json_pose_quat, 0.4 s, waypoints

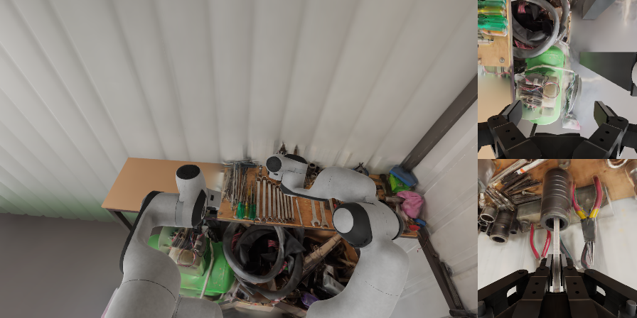R 775 -126 194, 67 -29 -69, 34 94 -6, 8. L 327 249 304, 0 -1 -100, -100 -1 0, 85. Camera -63 76 1146, 66 5 -75, 8 -100 1
{"right": {"position": [0.775, -0.126, 0.194], "rotation": [0.384, 0.150, 0.906, -0.094], "gripper": 0.008}, "left": {"position": [0.327, 0.249, 0.304], "rotation": [0.003, 0.712, -0.703, 0.002], "gripper": 0.085}}

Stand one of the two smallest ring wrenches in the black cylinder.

{"right": {"position": [0.792, -0.118, 0.174], "rotation": [0.397, 0.145, 0.901, -0.098], "gripper": 0.000}}
